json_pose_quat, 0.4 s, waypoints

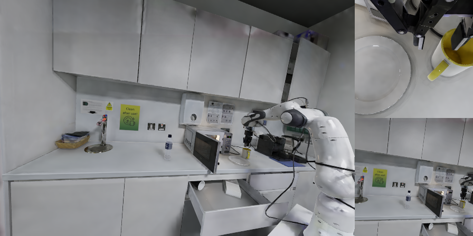R 580 -317 146, 1 -4 -100, 4 -100 4, 45. Camera -28 909 466, 86 -50 -10, -49 -86 11
{"arm": {"position": [0.580, -0.317, 0.146], "rotation": [0.020, 1.000, 0.019, 0.006], "gripper": 0.045}}

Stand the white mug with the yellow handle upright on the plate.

{"arm": {"position": [0.589, -0.376, 0.144], "rotation": [0.002, 0.997, -0.081, -0.001]}}
